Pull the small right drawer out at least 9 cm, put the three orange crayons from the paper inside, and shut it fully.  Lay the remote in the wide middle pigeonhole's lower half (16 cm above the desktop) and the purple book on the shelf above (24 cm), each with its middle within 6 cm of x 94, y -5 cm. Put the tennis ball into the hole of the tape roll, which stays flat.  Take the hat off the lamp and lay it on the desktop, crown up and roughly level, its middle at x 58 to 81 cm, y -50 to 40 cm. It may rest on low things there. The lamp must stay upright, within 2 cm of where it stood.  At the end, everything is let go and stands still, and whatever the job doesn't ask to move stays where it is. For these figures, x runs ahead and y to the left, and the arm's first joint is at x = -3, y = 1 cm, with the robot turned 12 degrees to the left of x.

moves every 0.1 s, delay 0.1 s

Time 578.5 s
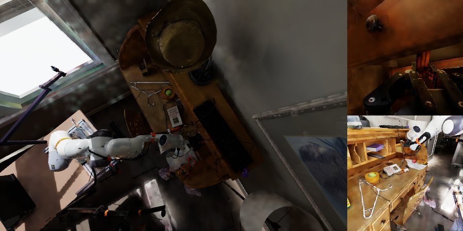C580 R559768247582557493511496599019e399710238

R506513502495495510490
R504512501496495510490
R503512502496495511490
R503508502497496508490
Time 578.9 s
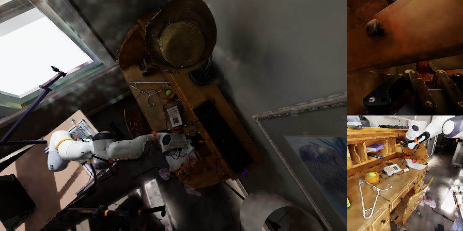C580 R560771247578563493509500600019e399713236

R502509503498496508490
R502510504498496509490
R501512505498496511490
R501511506499496510490
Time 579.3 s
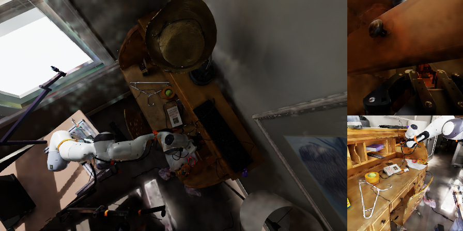C580 R560774247572569491507505600019e400717235

R501508506500496507490
R501505505501496505490
R500504504501497504490
R500503504502497503490
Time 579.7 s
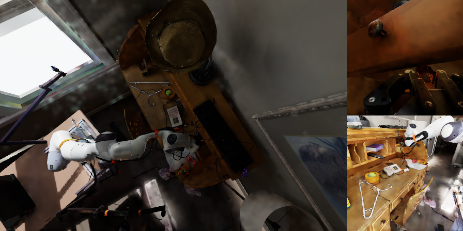C580 R561774247570570491506506600019e401720236

R499503505502497503514
R499502505501497503512
R499501504500497502512
R499501502499498501505
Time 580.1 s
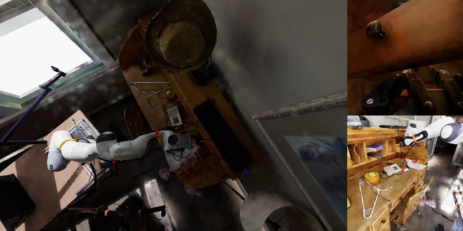C580 R561775248569572494504504600032e401722236

hold
hold
hold
hold
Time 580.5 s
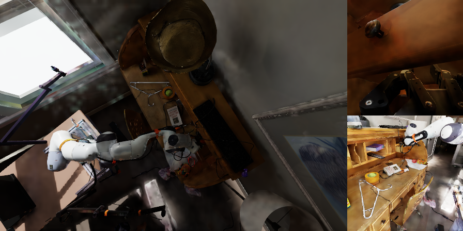C580 R561775248569572494503505600032e401722236

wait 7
R498486498501502494500
R497472496503504489500
R483461486504503486500
R468455478503501486500
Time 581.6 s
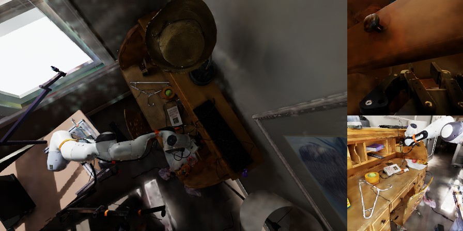C580 R562770248575566495504502600032e400716234

R446461467503495490500
R428471459502491495500
R419502460501484501509
R425528479501484506509
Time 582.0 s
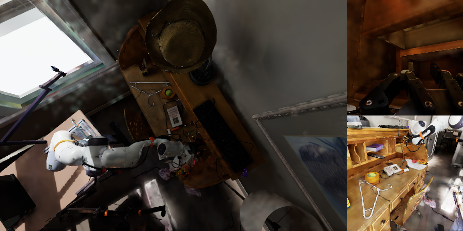C580 R555752233585553500500501600034e394699224

R429545494501479506507
R450527506501482502500
R464529504501481499500
R474539499501481498500
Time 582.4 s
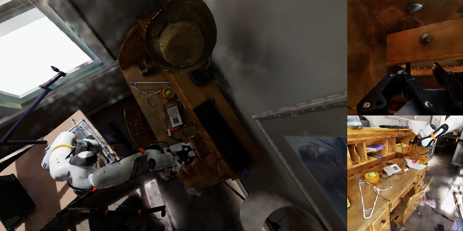C580 R536766228579560516480501598041e386694204

R487544501501486497500
R499544500502491497500
R506527504502496496500e508534487
R510508509502497496500
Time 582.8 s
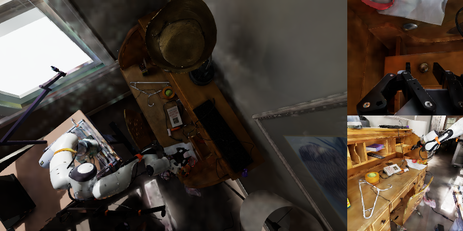C580 R532780227576561523471500596041e385700195

R511495506502499496500
R510490503502500496500
R508491500502501497500
R506493500502501498500
